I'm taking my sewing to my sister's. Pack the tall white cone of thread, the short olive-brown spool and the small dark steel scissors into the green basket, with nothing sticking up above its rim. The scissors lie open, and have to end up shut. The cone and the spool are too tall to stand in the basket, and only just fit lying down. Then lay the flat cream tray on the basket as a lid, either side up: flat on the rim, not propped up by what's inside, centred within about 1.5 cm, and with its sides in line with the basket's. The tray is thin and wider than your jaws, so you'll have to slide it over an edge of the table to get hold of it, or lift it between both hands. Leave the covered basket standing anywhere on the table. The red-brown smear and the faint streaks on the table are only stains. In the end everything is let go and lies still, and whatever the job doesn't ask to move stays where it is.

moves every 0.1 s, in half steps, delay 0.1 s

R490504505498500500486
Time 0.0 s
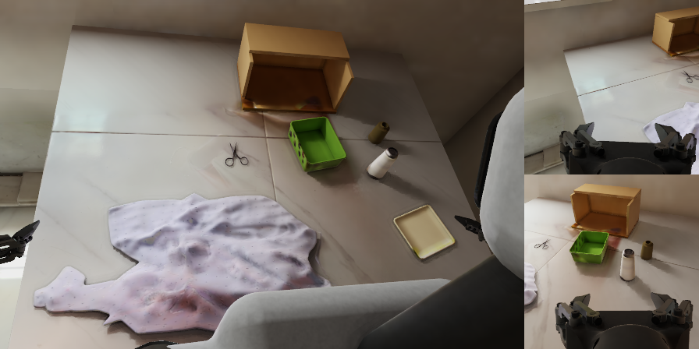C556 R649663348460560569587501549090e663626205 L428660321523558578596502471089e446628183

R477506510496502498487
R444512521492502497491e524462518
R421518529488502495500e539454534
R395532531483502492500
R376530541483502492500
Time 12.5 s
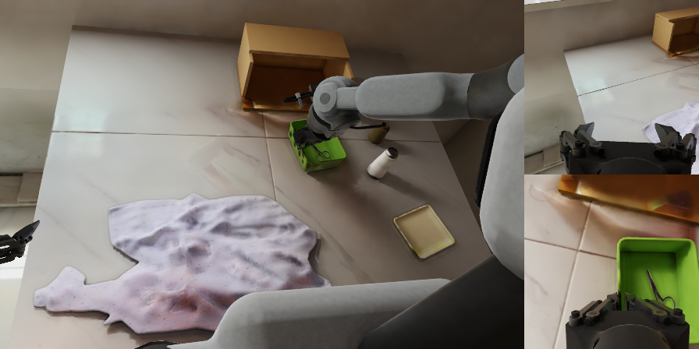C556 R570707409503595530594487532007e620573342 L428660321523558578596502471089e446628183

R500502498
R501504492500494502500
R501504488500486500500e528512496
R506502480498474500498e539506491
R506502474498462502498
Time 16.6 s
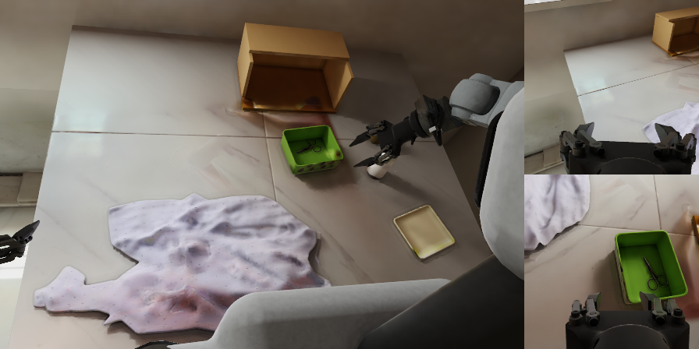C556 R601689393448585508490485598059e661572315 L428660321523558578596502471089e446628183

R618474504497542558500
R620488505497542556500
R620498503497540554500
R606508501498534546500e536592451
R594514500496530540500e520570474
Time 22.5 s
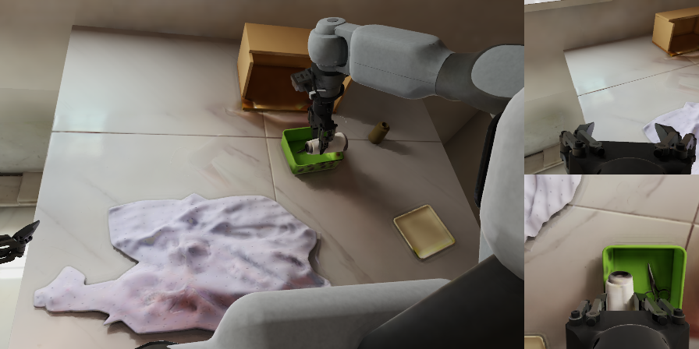C556 R578697401524596487472519594038e611580347 L428660321523558578596502471089e446628183

R483504511
R481504510
R481506510
R486506505
R492502503
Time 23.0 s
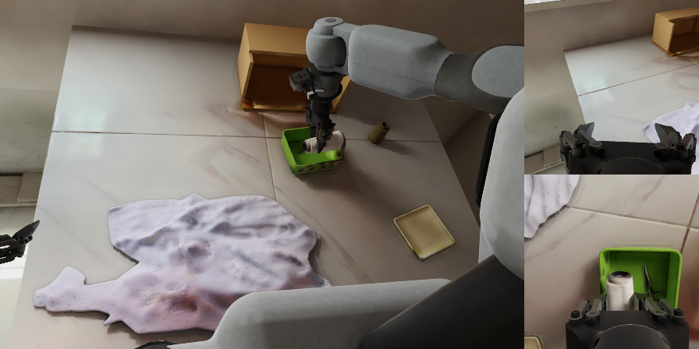C556 R577697402523597489471517594038e611581347 L428660321523558578596502471089e446628183

R496500502
hold
hold
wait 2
R500510500
R498520500
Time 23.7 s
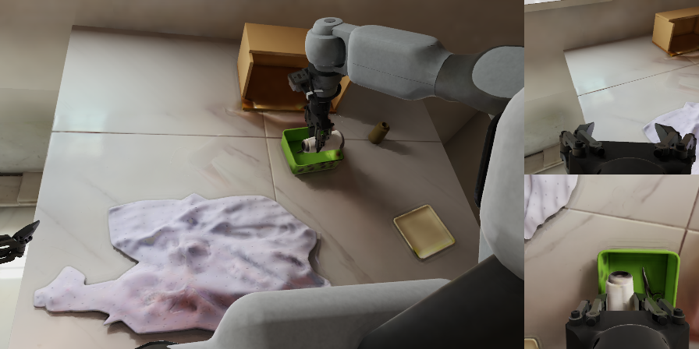C556 R576697402523597490471517594038e612582347 L428660321523558578596502471089e446628183

R500540498
R500556500
R502558498e481528510
R502550498e481524508
R506534501
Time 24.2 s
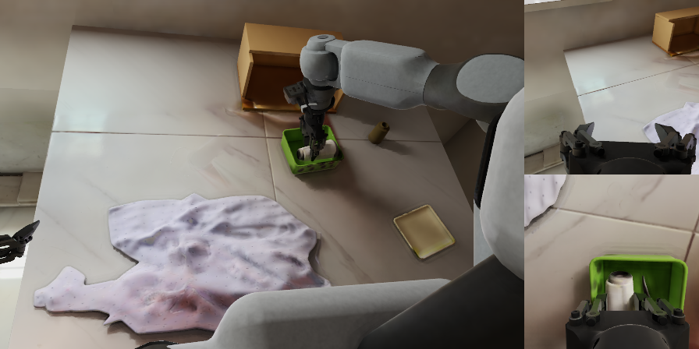C556 R576708402522597490471516594038e610587349 L428660321523558578596502471089e446628183

R504524502
R504512502
R502504502
hold
hold
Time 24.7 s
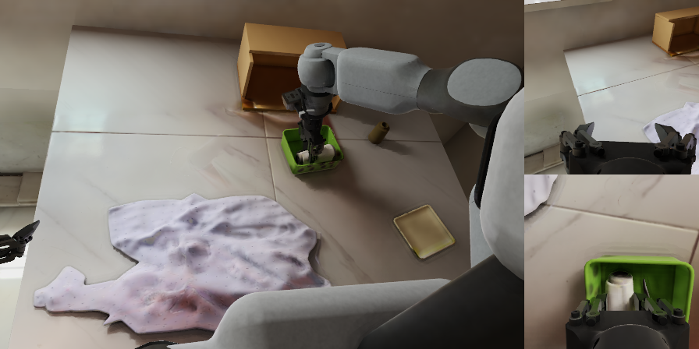C556 R577712402522597490471517594038e609589350 L428660321523558578596502471089e446628183

R500500502500500500514
R500498502500500500505
R498486502
R496474502
R487442507
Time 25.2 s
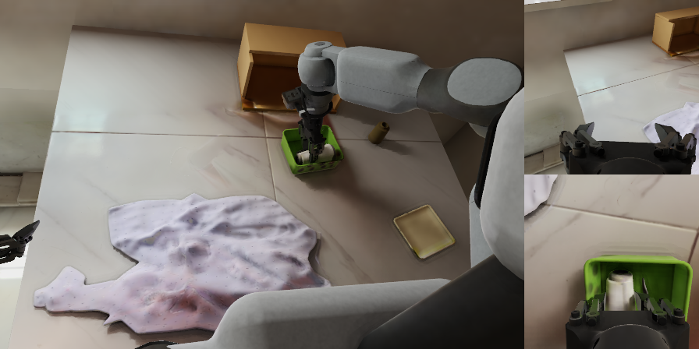C556 R577711403523597490471517594044e609588350 L428660321523558578596502471089e446628183

R479418508
R482402519503506506500
R492400521505510512500
R528430523510520523500
R554460521513528531500e612466464
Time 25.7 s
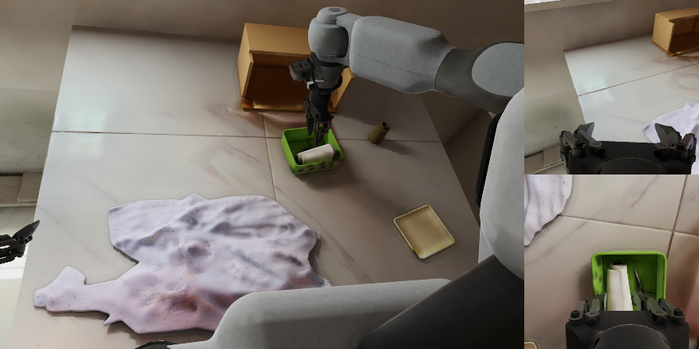C556 R574692406517598491475513596043e614580346 L428660321523558578596502471089e446628183

R589488518513536539500e651488449
R607502521516542544500
R615510518516546550500
R611510514516544552500
R611510518516544550500
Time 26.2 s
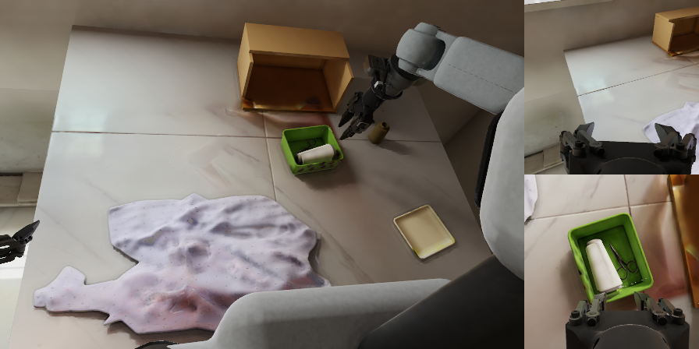C556 R595690413479598507505494600043e649581331 L428660321523558578596502471089e446628183

R611512518516546550500
R611512520516546550500
R613514516516546550500
R615516518516546550500
R617518518516546548500
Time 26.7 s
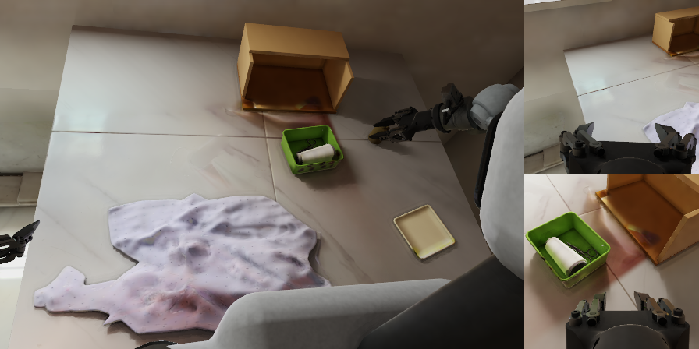C556 R620691419447577535545490589043e676598309 L428660321523558578596502471089e446628183

R607518514512540541500
R593518510511534535500
R564514508508522521500
R542514502503514512500
R518504502501506506500
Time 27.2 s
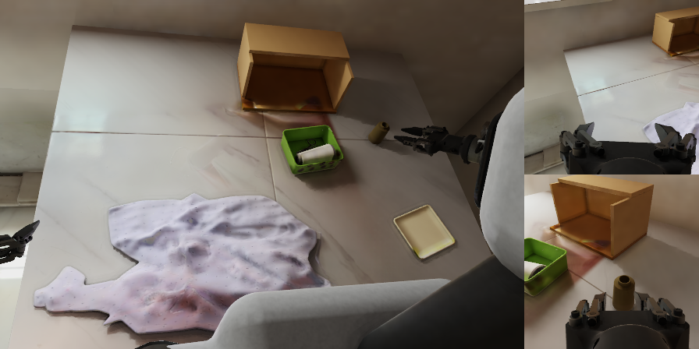C556 R640693423440554559569499572043e683607297 L428660321523558578596502471089e446628183

R508504499
hold
hold
hold
R498502504504500504523
R495506506507500509523
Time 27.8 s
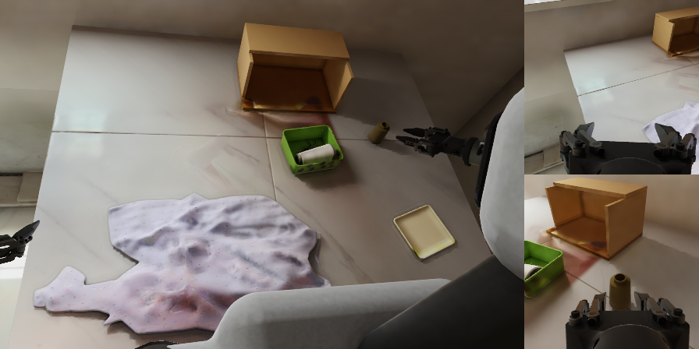C556 R642693424440552560571500571046e683608298 L428660321523558578596502471089e446628183

R489522511513500515516
R482532517520500522500
R476550516520500522500
R473556516520498522500
R464552521516498520500
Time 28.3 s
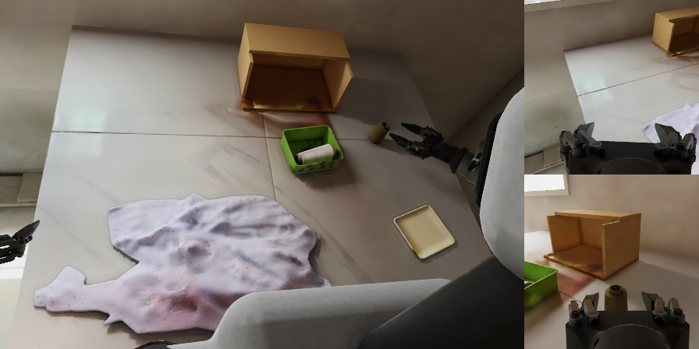C556 R639695429433528569571500570065e678614307 L428660321523558578596502471089e446628183

R462550523513498515500
R464534519509498511500
R473528516505498508500e476556516
R485514509e490536503
R496508504
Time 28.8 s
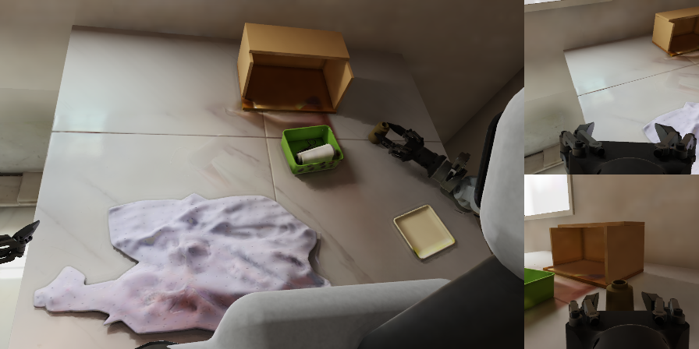C556 R633702434430512570571500571065e670628317 L428660321523558578596502471089e446628183

hold
hold
hold
R496500500500500500463
R496500500500500500463
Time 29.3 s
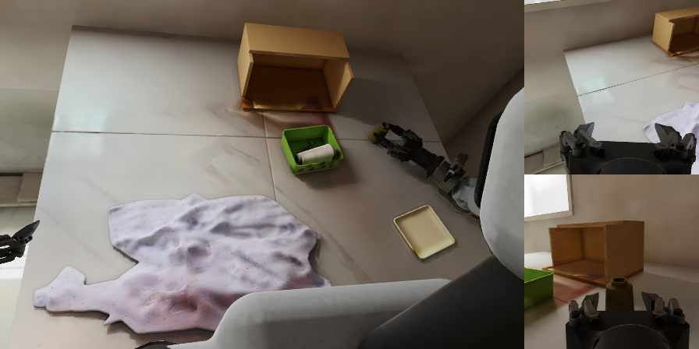C556 R632703434430512570571501571060e670630317 L428660321523558578596502471089e446628183

R498498500500500500474
R500498500500500500491
R500498500500500500491
R502498500500500500491e507508487
R502488500500498496490e514496481
R506474501501498492490
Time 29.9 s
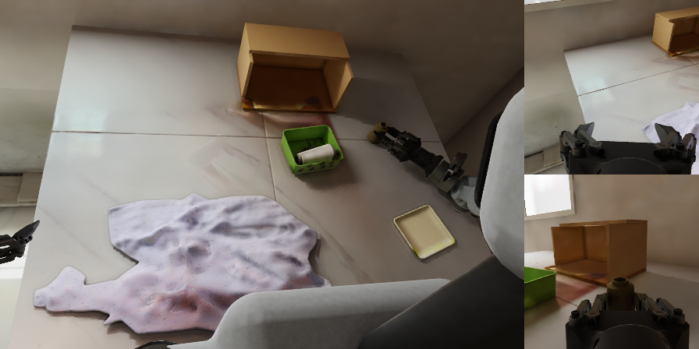C556 R631703434429513569570500572039e671629315 L428660321523558578596502471089e446628183

R500448500498490480490
R494424499496484472490
R480416500499482464490
R464428495500478456490
R437454484500472452490e516452475
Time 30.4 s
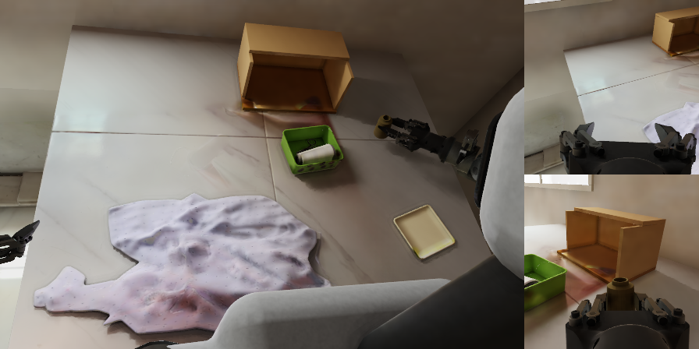C556 R628693432427535559559488580039e676617311 L428660321523558578596502471089e446628183

R421472483500472450490e507462491
R409484480498470450490
R405486480499468448490
R401488479497468447490
R399488479497468447490
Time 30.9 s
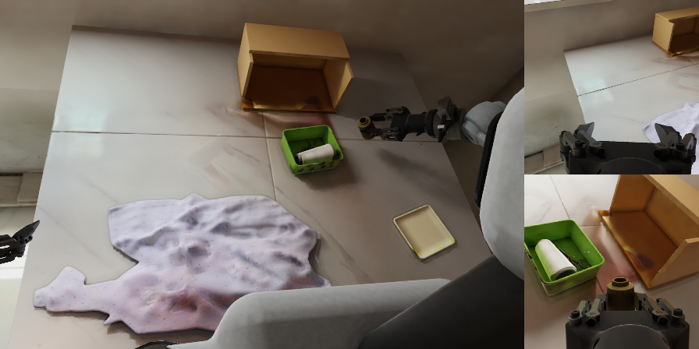C556 R610693425440570539527472592039e675605312 L428660321523558578596502471089e446628183

R400492477497466446490
R398494477497466446490
R398496477497466446490
R398498477497466446490
R400500477497466446490
